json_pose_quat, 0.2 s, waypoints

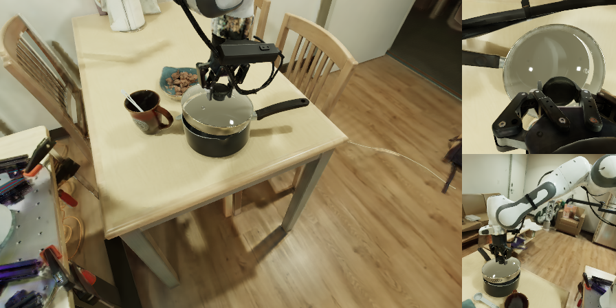R 604 82 154, -17 3 -98, -98 7 17, 54. Camera 356 -416 584, 31 54 -78, 87 -49 0
{"arm": {"position": [0.604, 0.082, 0.154], "rotation": [0.054, 0.678, -0.730, -0.070], "gripper": 0.054}}

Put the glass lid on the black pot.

{"arm": {"position": [0.602, 0.081, 0.137], "rotation": [0.030, 0.683, -0.729, -0.036], "gripper": 0.014}}
